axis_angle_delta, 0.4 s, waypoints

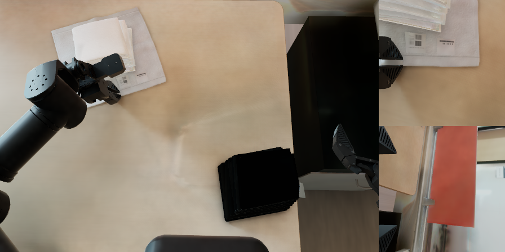R 379 -362 272, 94 21 -26, 22 -97 3, 108. L 525 246 20, 21 -18 -96, -93 -35 -14, 9. Camera 147 12 962, 28 0 -96, 1 -100 0

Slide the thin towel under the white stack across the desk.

left position: -0.1 0.1 0.6; rotation: -0.22 0.74 0.63 0.1; gripper: 0.0
